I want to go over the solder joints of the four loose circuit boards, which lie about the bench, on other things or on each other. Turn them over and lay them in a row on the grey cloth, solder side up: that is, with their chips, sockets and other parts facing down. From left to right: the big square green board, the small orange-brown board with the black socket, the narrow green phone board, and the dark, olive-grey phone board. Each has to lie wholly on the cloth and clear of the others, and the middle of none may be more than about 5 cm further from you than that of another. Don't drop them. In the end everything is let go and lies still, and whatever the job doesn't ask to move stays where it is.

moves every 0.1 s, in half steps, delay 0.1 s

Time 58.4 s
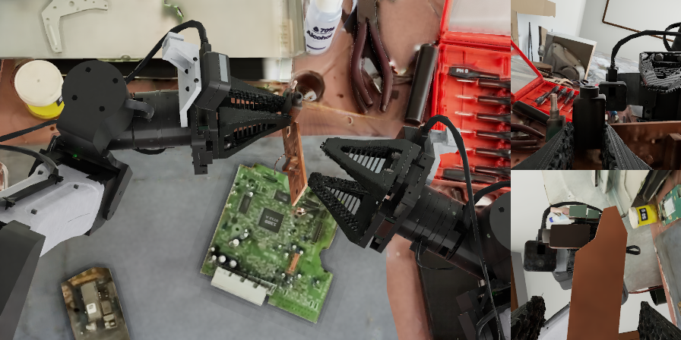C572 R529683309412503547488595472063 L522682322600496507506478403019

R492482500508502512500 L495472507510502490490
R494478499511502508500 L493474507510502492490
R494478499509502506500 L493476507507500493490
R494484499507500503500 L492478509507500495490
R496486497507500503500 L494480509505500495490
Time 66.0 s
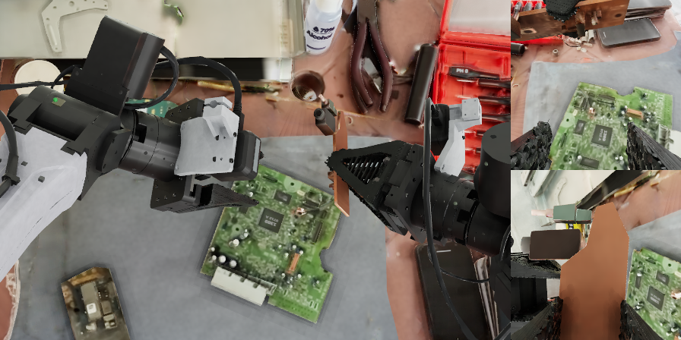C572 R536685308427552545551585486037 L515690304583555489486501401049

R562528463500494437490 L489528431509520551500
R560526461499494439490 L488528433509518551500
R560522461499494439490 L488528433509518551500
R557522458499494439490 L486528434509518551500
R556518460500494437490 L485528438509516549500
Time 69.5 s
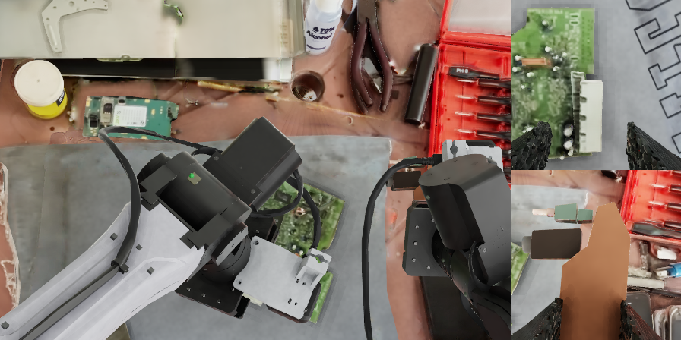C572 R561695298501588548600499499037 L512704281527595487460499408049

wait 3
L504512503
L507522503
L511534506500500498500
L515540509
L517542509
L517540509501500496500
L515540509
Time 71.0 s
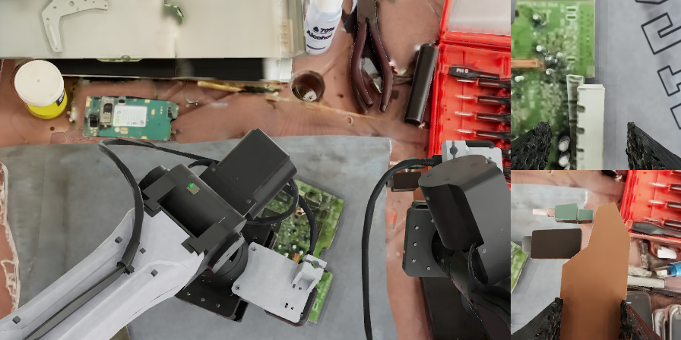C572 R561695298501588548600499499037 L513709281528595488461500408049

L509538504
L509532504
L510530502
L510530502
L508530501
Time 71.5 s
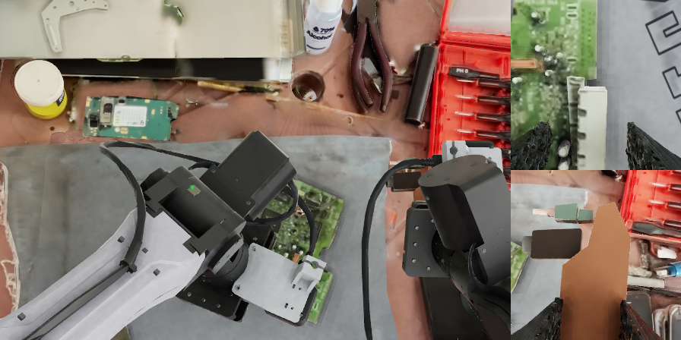C572 R561695298501588548600499499037 L513711282529595488461501408049

L506524501
L506514499
L504502499
L502500498
hold
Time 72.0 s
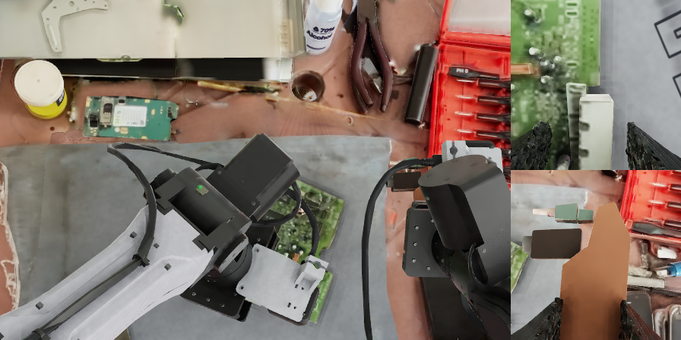C572 R561695298501588548600499499037 L514714282528595487460499408049

hold
hold
L498500500500500500460
L500500500500500500460
L500500500500500500469
L498500500500500500475
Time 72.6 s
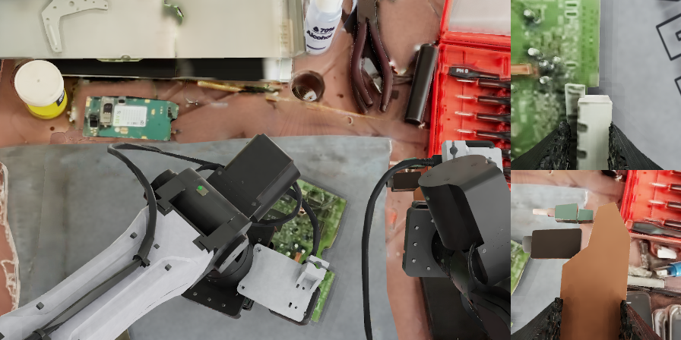C572 R561695298501588548600499499037 L514714282529595488460500408025

L498500500500500500475
L498500500500500500475
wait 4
L498490500
L498482500
L492462500499496494490
L487444504498490487490
L478428506499482475490
L471416511498474465490
L470410519500470455490
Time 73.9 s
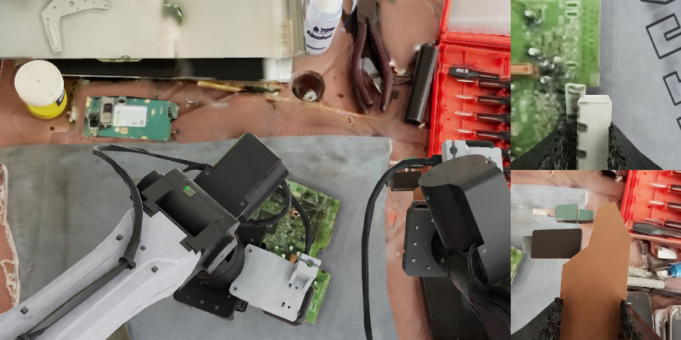C572 R561695298501588548600499499037 L512712280533593486465498407025

L480408529504468448490
L490410533506468444490
L493410535507468442490
L495406538509468443490
L493404539511470441490
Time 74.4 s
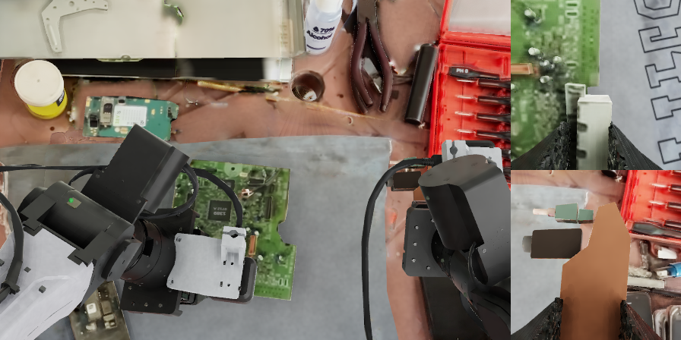C572 R561695298501588548600499499037 L503704281556583491487498401025

L491402539511470441490
L491402539513470441490
L488402541513470441490
L488400541515470440490
R482504497 L484398542515470440490
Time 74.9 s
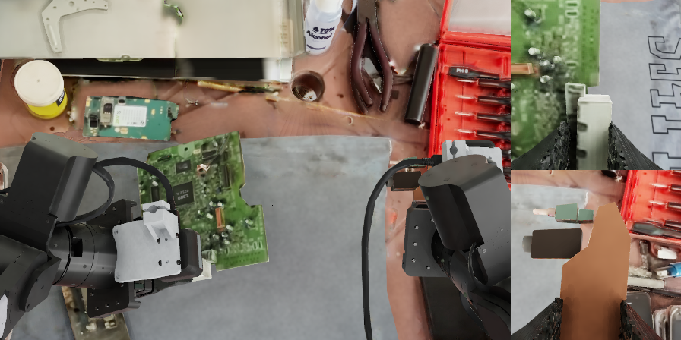C572 R561695298501588548600499499037 L496696284576565505510495401025

R465508493 L484396542517470442490
R439514490500498500490 L486396542518472446490
R426520492 L486398540521476451490
R425524498498504498490 L487402538523480455490
R422518504502506498490 L485404536522480457490
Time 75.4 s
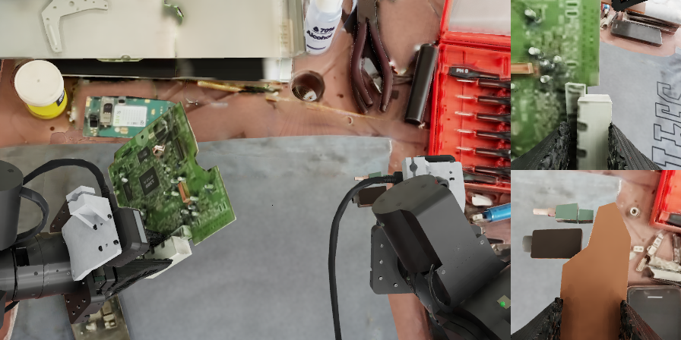C572 R551698294498589546600499505037 L491690287587543521530486406025

R419510509504506501490 L483404535524480460490
R417512507506506501490 L482404533525478462490
R417516507504506499490 L477402534527478462490
R418520505504508499490 L476400532527478462490
R418522505504508499490 L474400532527478462490
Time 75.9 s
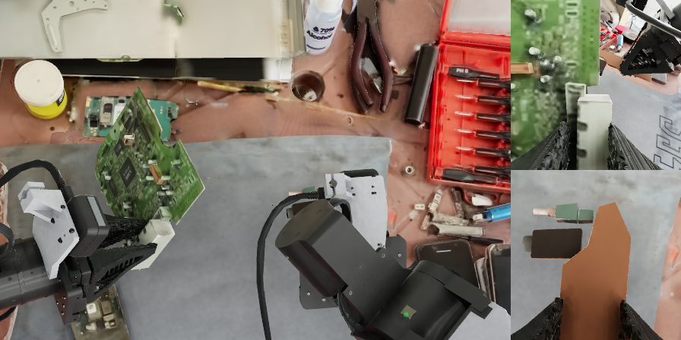C572 R534702291497589546600499508037 L488686290590527534541476412025

R420526503504508499490 L474400530529476463490
R420528501504506499490 L472400529529476465490
R420530501504506499490 L470404531527474466490
R448520506504508499490 L474416532527478475490
R456522508503508496490 L474424532525476476490
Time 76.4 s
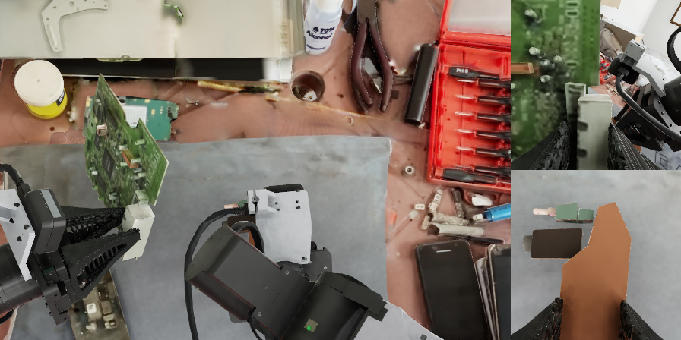C572 R518706289496589546600499510037 L484679292589512544546468417025

R462524509503508496490 L472430529524476478490
R458528506503506494490 L470432529523474478490
R463530501501504494490 L470432529524476480490
R473526503503504494490 L472434527525478484490
R482524509503506494490 L475436524525478486490
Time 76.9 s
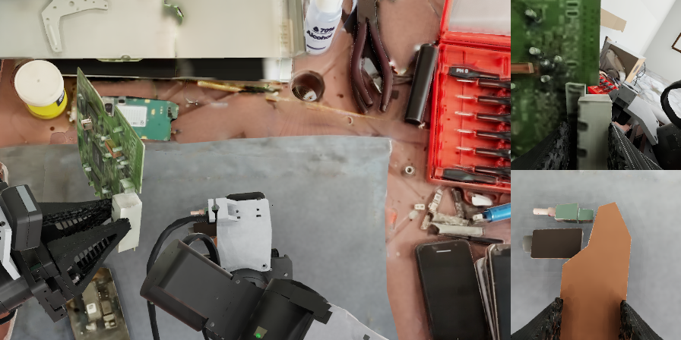C572 R508710288495588546600500510037 L482676293586502552548462421025

R490526510503506494490 L476440522525480488490
R492526511503506494490 L476444522523482488490
R492528511503504494490 L478444520522482490490
R492526511503504494490 L478446520522482490490
R494526509503504494490 L480448519524484492490
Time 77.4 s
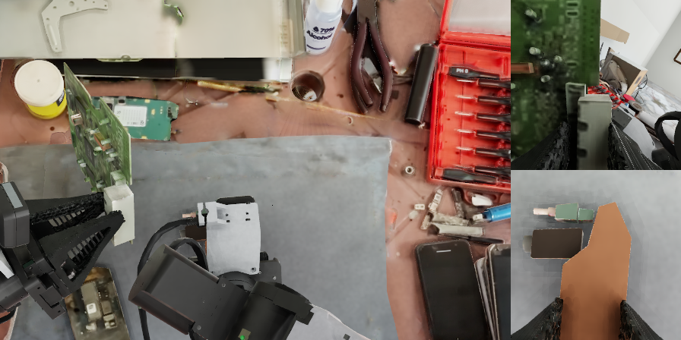C572 R506713288495588547600500509037 L480674294583498556550459424025

R496526509503504494490 L481448517525486495490
R498522510503504494490 L483450517523486496490
R500520508503504494490 L483452517523486496490
R503520507501504494490 L485454513521488496490
R505520507501504492490 L490458510521492498490
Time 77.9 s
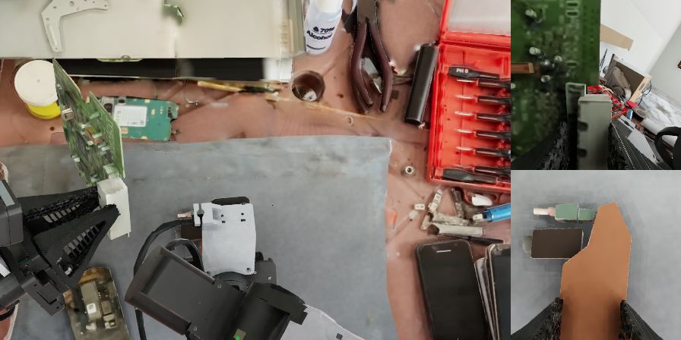C572 R505714288494588547600501510037 L479672296581495559552460425025

R505520507501504492490 L493466505516496499490
R505520505501504492490 L497474504512498500490
R505516505501504494490 L500482502508500500490
R501504504 L502486500
R501500504 L502490500
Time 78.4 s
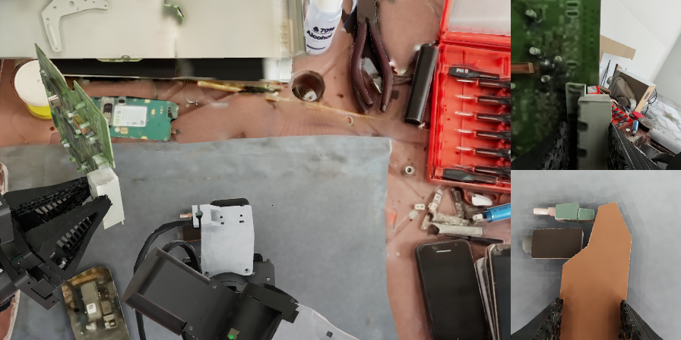C572 R505717289497588548600499508037 L478668297579490561554465424025

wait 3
L502504498
L502504498
L502504498
L502504498
L502504498
L502504498
L502504498
L500504500
L500504500
L500504500
L502504500
L502504498
L502504498
R500500500500500500536 L500504500
R500500500500500500536 L500504500
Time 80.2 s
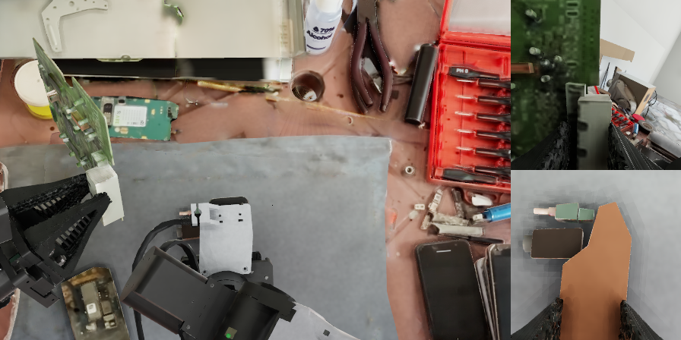C572 R505717289497588548600499508037 L478667297579489561554466423025

R500500500500500500531 L500504500
L500504500
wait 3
R500492500
R500482500
R500458498
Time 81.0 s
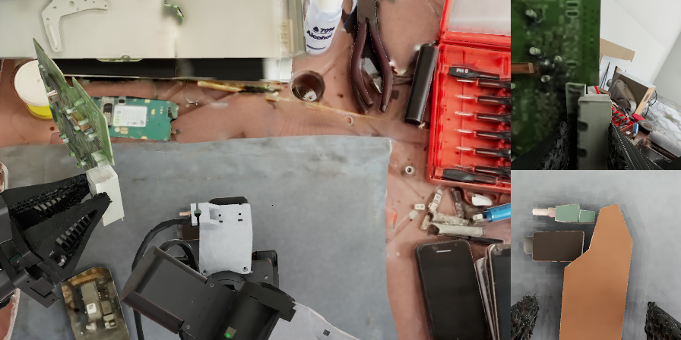C572 R505716289497588548600499508072 L478667297579489561554466423025

R501436496
R501416492499500504500
R504400491499502508500
R505394483498506524500
R502398476493508535500
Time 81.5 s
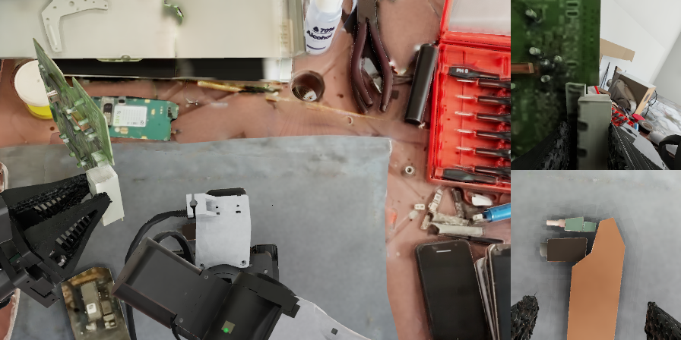C572 R505708289498588548600498507072 L478667297579489561554466423025

R502412468489510547500
R501432462484510550500
R503450464482512552512
R493450472483512556512
R480444478484512562513
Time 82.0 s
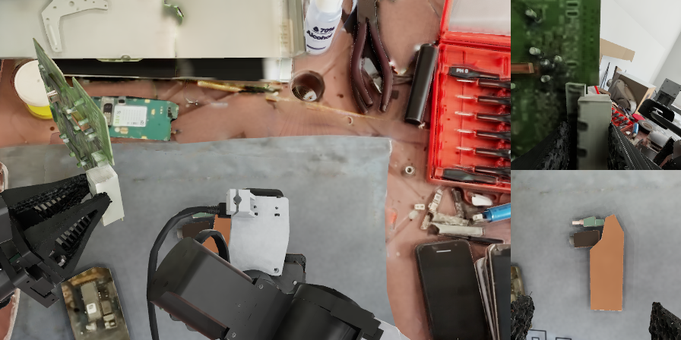C572 R506693284481588544598521500080 L478667297579489561554466423025

R473436483487512567507
R468434486487512567500
R466434487487510567500
R461436491489510569500
R461436493489510569500
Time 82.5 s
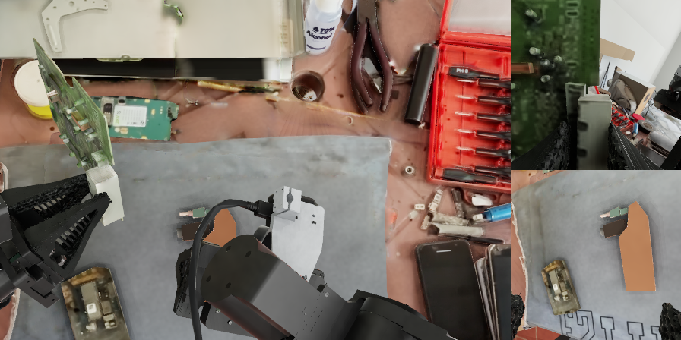C572 R505686282460582541586549487090 L478667297579489561554466423025

R458434496491510570500
R455428502491510571500
R452426505493508572500
R452424507492508574500
R449424509494508574500
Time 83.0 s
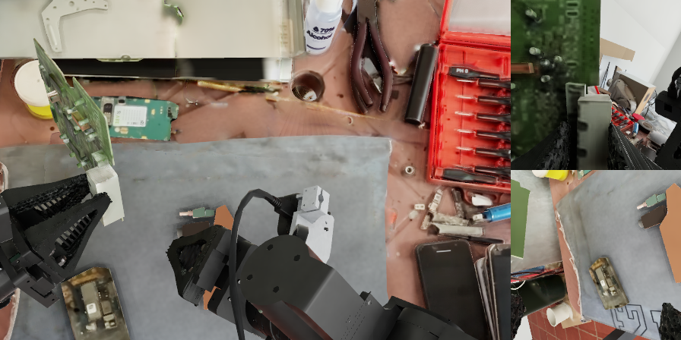C572 R501681283441570541566571474090 L478667297579489561554465423025

R449422511494508574500
R449418513496508575500
R450416515496506573500
R459428511499502559500
R463440511501500551500
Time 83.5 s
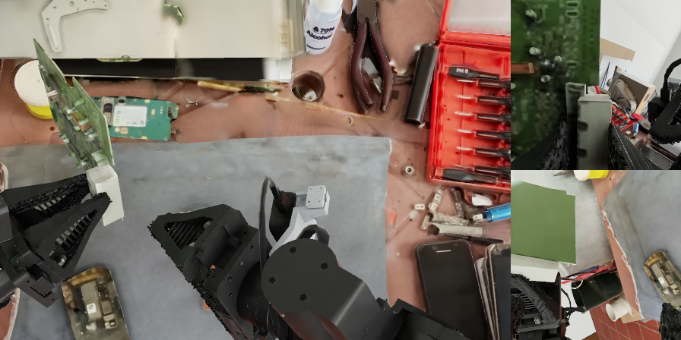C572 R494675285426550544536586464090 L478667297579489561554465423025

R468454508500500545500
R472468507499500538500
R475472505499498536500
R477470504502498533500
R479470504502496531500
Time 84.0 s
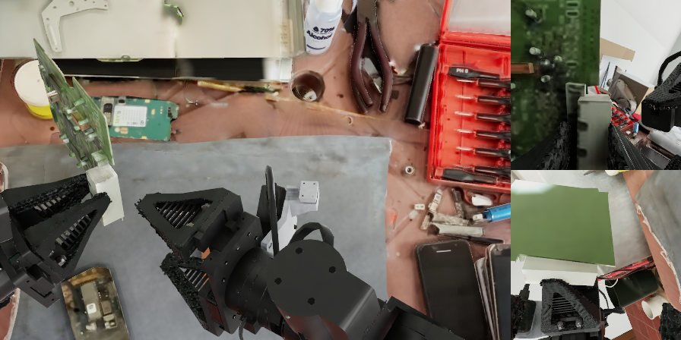C572 R490671288420537547518590460090 L478667297579489561554465423025

R479472502502496531500
R482474501503496527500
R488478498504496523500
R493478495505494517500
R496480491505494515500
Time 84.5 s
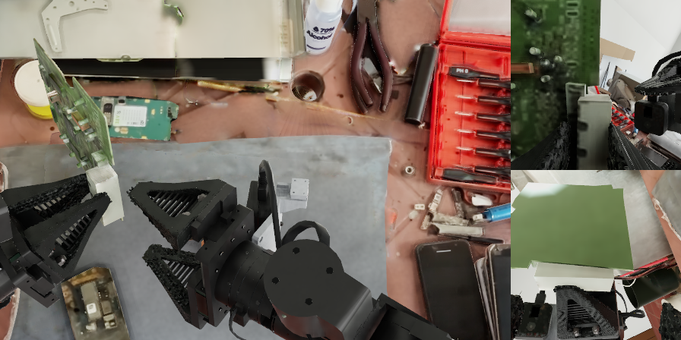C572 R487669290418530549508591458090 L478667297579489561554465423025

R496482491506492513500
R496484491506492511500
R495484493506492511500
R495480495504494509500
R496482497505496507500
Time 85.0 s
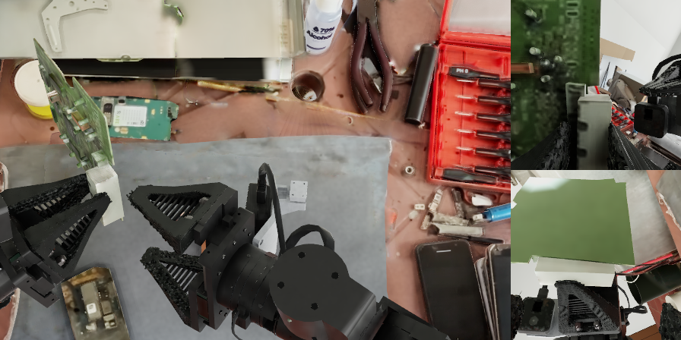C572 R487669289416527547506591459090 L478667297579489561554465423025

R498488500
R500492500
hold
hold
hold
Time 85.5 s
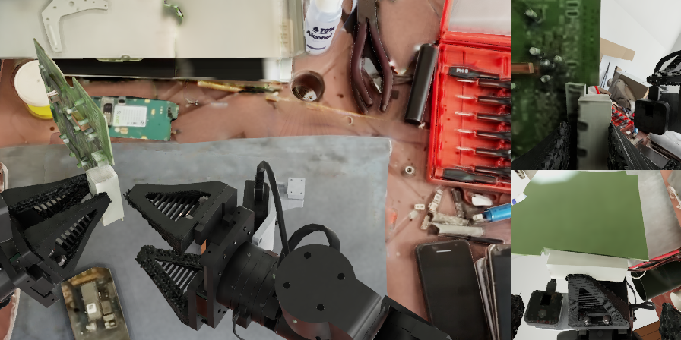C572 R486667289414523546504592461090 L478667297579489561554465423025

R492502511500502500500
R482502519502504502500
R482500519
R477494524
R473480525505504505500
R470472529505504507500
R472474527505504507500
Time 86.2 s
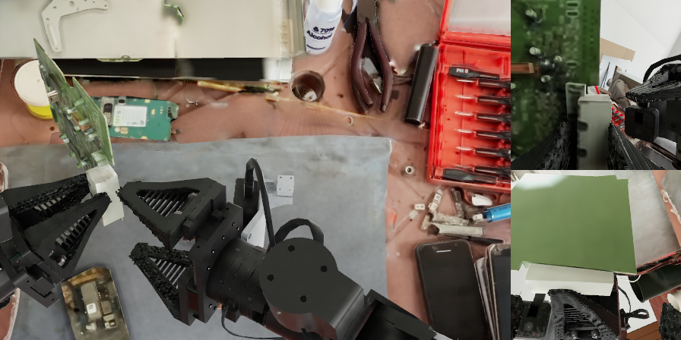C572 R484670291415525546505591460090 L478667297579489561554465423025

R477478524505504507500
R477480522505504505500
R477480522503504505500
R476480522503504505500
R480480519503504505500
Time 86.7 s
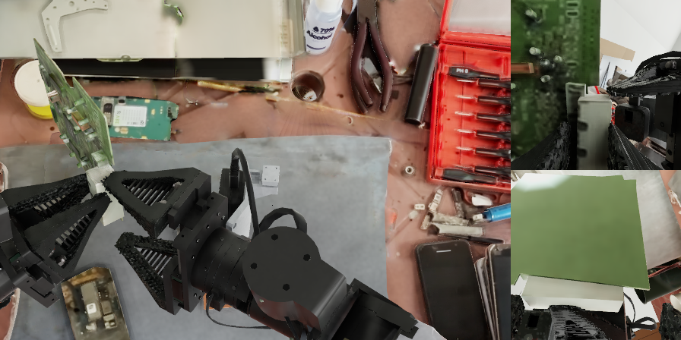C572 R481670293415524546504592460090 L478667297579489561554465423025

R485482515
R488482512
R490480512503502505500
R490480512503504505500
R492484511
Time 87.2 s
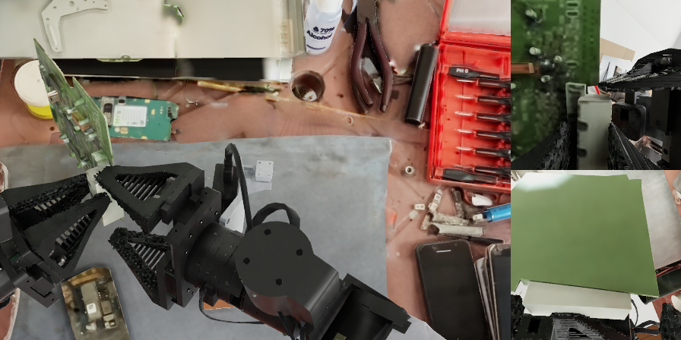C572 R479670294414523546503592461090 L478667297579489561554465423025

R497490507
R499498504
hold
hold
hold
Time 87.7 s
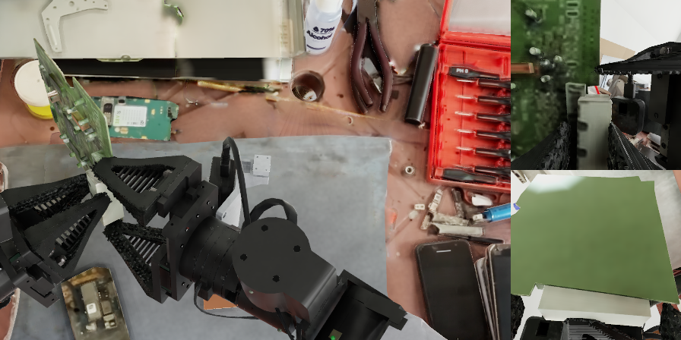C572 R479668295415521548501592462090 L478667297579489561554465423025

hold
hold
R498500500500498500460
R498500500500498500460
R498500498500498500460
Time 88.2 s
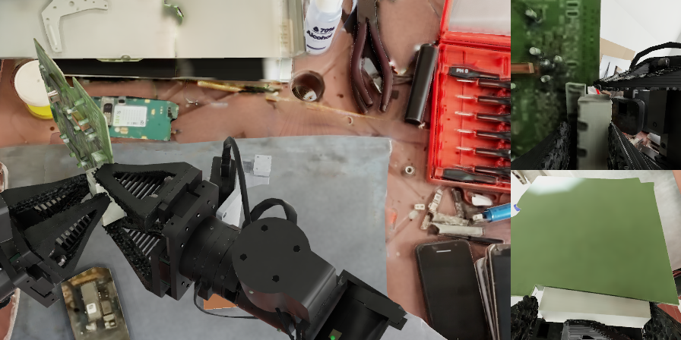C572 R479668295415521548501592462068 L478667297579489561554465424025

R498500498500498500460
R498500498500498500460
R498500498500498500460
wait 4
L502500498500500500525
L502500498500500500525
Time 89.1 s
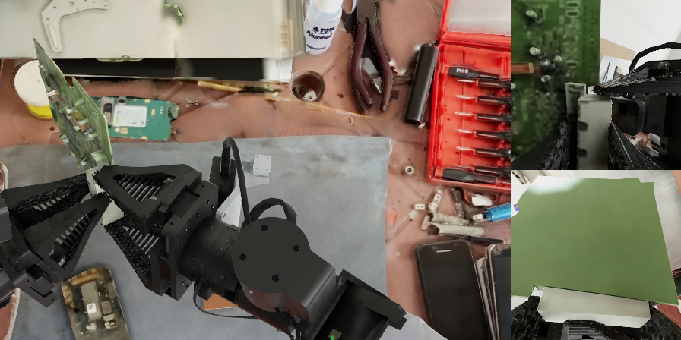C572 R479668296415521548501592462066 L478667297579489561554465424026

L502500498500500500522
R500494498
R500492498
R500492498
R500492498
R502492500 L489502492
R500492500 L477504483
R507494497503500496490 L467510469493496503500
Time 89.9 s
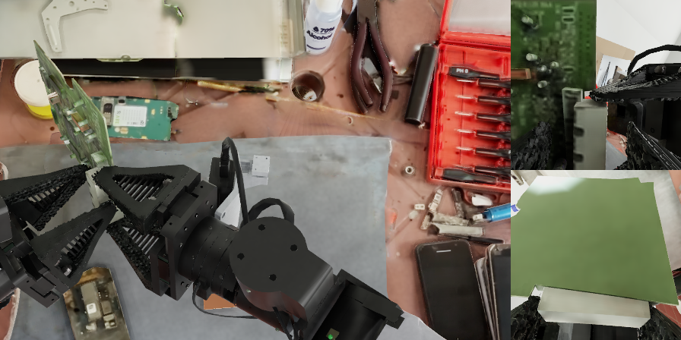C572 R479669296415522548502592461066 L477668297578489561555465424049

R511496496506500491490 L461510460491494506500
R524502490510500478490 L473516460479490512500
R537502487517500466490 L486538469464484518500
R552498483522502457490 L492566476447480521507
R560496485527502452490 L490588486437472523507
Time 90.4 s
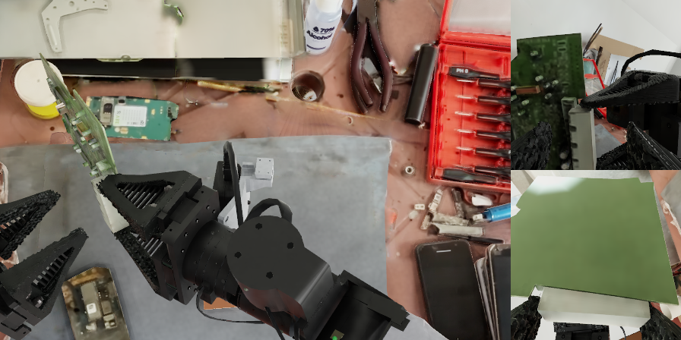C572 R481672294417530547512592463066 L472664289575493566561469427050

R566506486528504448490 L489598492430470523517
R566522486529504444490 L485590491432466526514
R566532484527504442490 L482582488438464527514
R567534480528504440490 L481576484441464530507
R571536479526504438490 L479574482443464530500
